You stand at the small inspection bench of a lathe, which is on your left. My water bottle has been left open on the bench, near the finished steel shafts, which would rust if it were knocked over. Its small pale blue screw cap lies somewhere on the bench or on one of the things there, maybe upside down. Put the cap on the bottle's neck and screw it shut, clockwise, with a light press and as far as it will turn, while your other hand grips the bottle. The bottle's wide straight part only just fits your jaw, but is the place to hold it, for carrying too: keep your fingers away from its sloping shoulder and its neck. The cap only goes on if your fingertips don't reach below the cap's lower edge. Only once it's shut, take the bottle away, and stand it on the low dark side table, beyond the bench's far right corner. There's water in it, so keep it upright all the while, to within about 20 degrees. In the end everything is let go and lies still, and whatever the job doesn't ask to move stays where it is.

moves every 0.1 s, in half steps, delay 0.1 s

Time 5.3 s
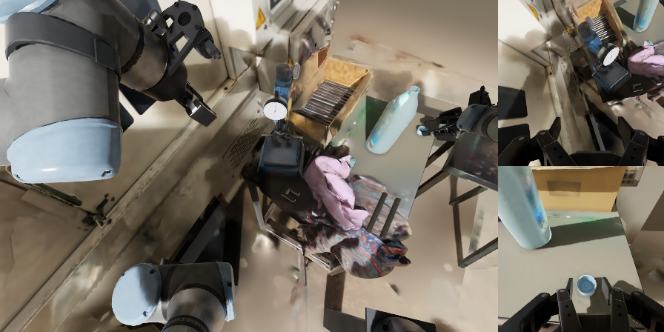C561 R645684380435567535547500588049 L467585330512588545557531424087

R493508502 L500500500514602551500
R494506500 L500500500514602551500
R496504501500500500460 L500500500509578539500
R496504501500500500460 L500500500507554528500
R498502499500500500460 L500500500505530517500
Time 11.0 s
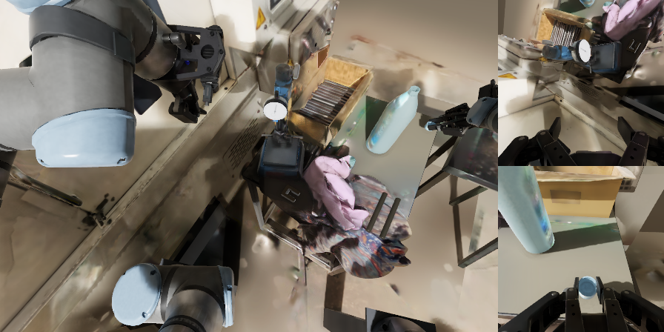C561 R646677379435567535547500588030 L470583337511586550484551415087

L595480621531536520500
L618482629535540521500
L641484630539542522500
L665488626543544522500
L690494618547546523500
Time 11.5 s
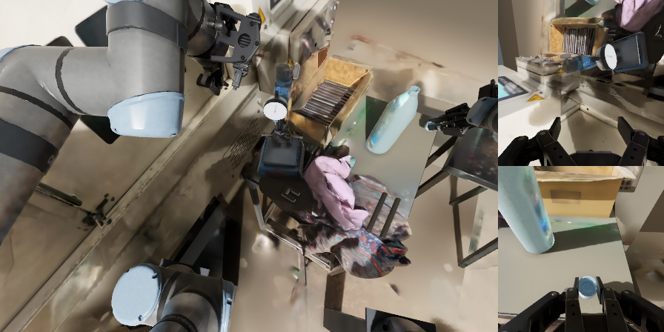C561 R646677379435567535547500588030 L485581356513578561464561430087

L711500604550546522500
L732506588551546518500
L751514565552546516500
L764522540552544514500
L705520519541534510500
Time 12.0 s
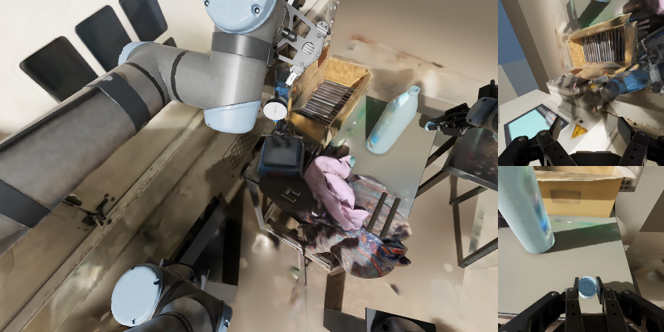C561 R646677379435567535547500588030 L516581371522562575443571458087

L711526498542532508500
L717534475543532505500
L736544450545534503500
L748554422548536502500
L692546430536528500500
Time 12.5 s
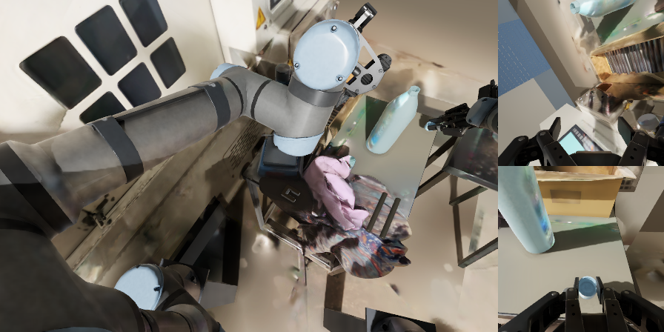C561 R646677379435567535547500588030 L550585371534545583435575487087

L686552411537526498500
L678560391536524496500
L683568367538526494500
L679578347539526492500
L666584332537524492500
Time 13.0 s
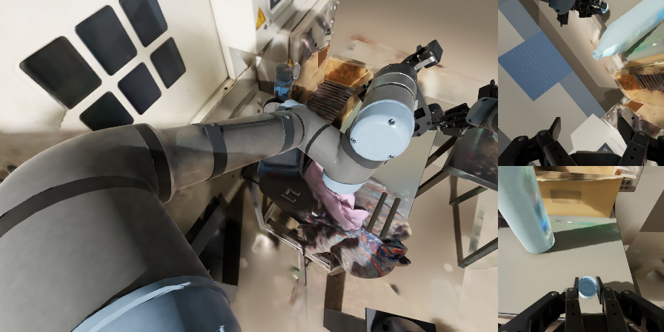C561 R646677379435567535547500588030 L580593356547527584435575512087

L647586325533524490500
L624586323529520489500
L602584330527518488500
L582578340523516489500
L563570357520514490500
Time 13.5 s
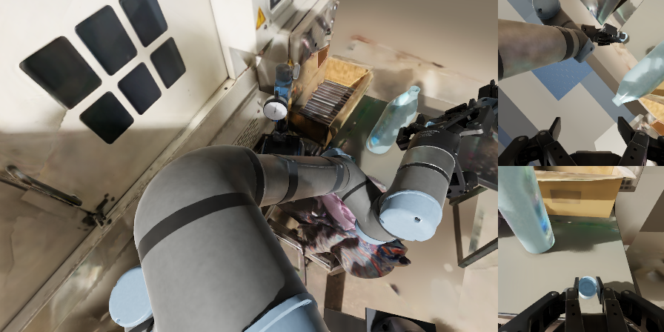C561 R646677379435567535547500588030 L602605331558510581442575532087

L548562377516512491500
L533550401511510493500
L523538430508506494500
L513524456505504498500
L507516475
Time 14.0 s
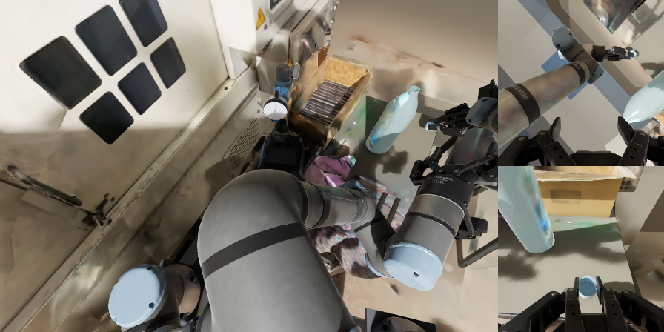C561 R646677379435567535547500588030 L609614314563501578447574541087

L505508487
L503506492
L501504496
hold
R494492500496500499490
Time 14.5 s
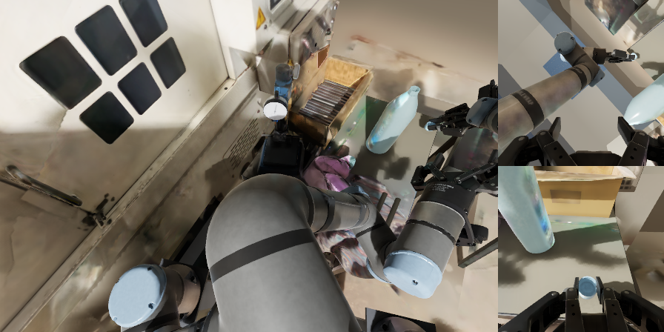C561 R646677379435567535547500588030 L609615311563500578448574542087

R477470494489500494490
R451438483481500487490
R423400464469500479490
R398364441460502469490
R379334411453504460490
R369312377450506450490
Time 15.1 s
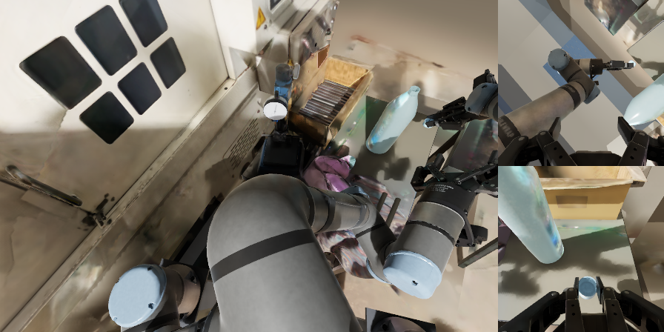C561 R638667375440575527548507588030 L609615311563500578448574542087

R399350396462506459490
R404344371464508453490
R414342347467510448490
R420332319468512440490
R443368350477510452490
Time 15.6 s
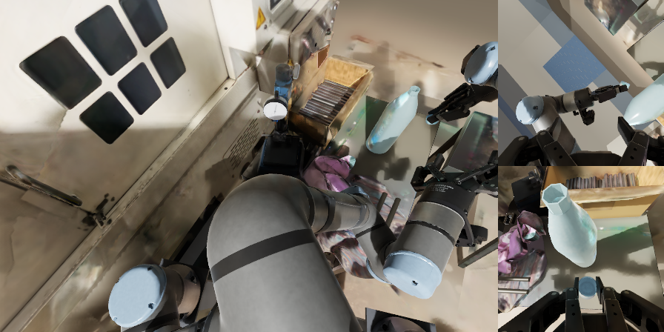C561 R621642358461592510553513584030 L609615311563500578448574542087

R455372340480510448490
R469384341486510450490
R480390340489510452490
R490404354493510455490
R496428386496508464490
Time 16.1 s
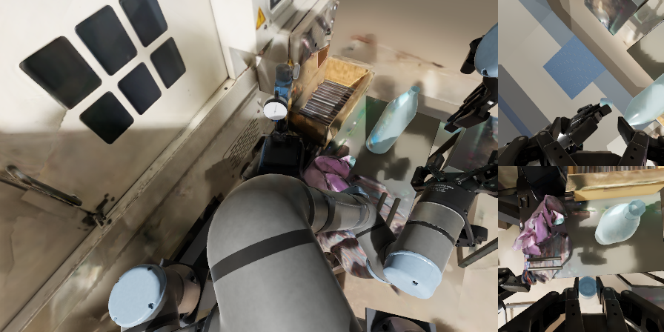C561 R614622333487599501560507579030 L609615311563500578448574542087

R499452423498506476490
R501472456498504487490
R502486475500502494490
R502494488
R502498494
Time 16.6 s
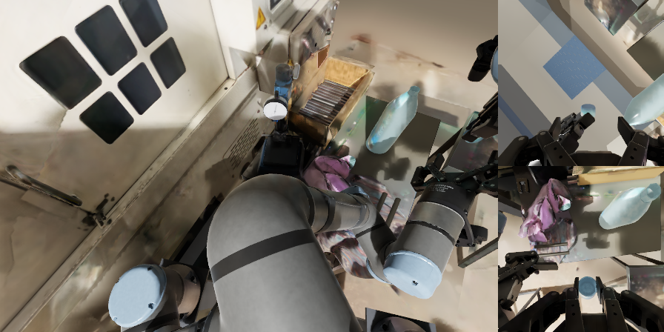C561 R613615322499600500563500578030 L609615311563500578448574542087

hold
hold
hold
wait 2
L506500506500500500461
L512500513500500500461
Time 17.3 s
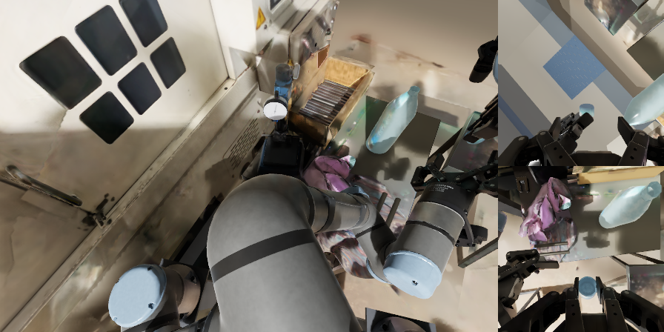C561 R614615321500600500563500577030 L609615311563500578448574542087

L517500519500500500461
L520502522
L520504522500500500468
L520504522500500500485
L517506519
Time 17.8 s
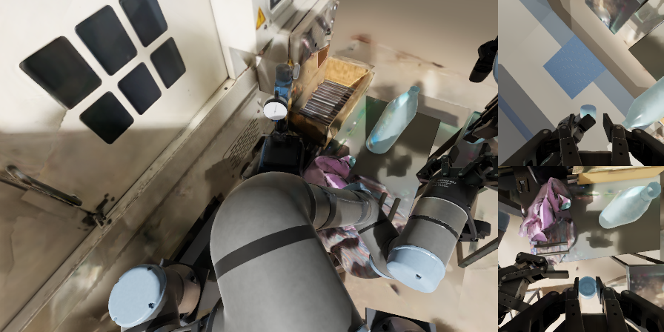C561 R614615322500600500563500577030 L611615314563500578448574542048

L516506516
L514506515
L512506513
L512506513
L511506512
